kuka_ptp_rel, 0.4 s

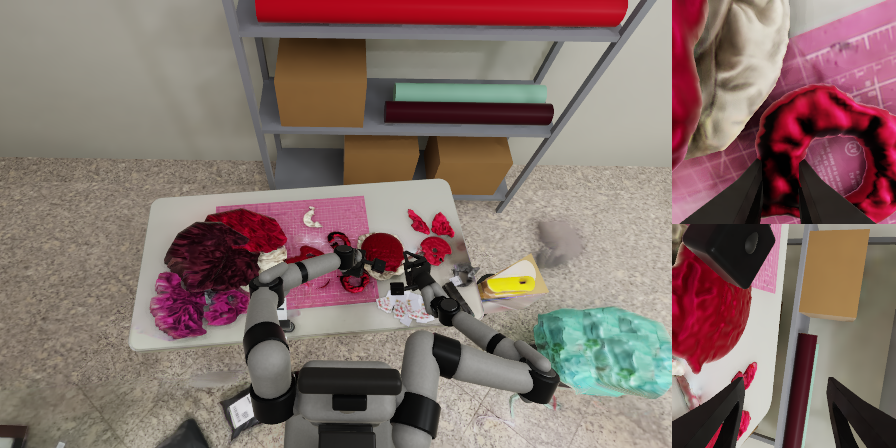R joints 6 88 -24 -137 -31 12 10, 440 -204 156, 85 41 -33, 30 13 94, 53. L joints -52 8 -76 -71 -4 35 -54, 450 -47 12, -3 -16 -99, -97 24 0, 21. Camera -91 24 1344, 49 1 -87, 2 -100 0

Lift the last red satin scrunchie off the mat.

R: GRIP(54.3)
L: PTP_REL {A1 -4.51, A2 3.02, A3 -0.33, A4 -6.51, A5 3.43, A6 3.11, A7 -1.30}
L: GRIP(10.8)
